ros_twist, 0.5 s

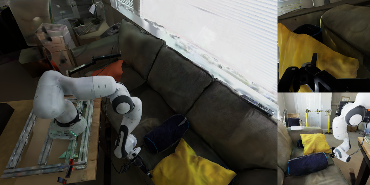R 463 -292 231, 64 -72 -27, 1 36 -93, 81. Camera 363 -429 1353, 6 62 -78, 99 -10 0

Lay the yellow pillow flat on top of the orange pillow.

twist: {linear: {x: 0.012, y: -0.012, z: -0.001}, angular: {x: 0.00, y: 0.00, z: -0.01}}
gripper: {position: 0.081}
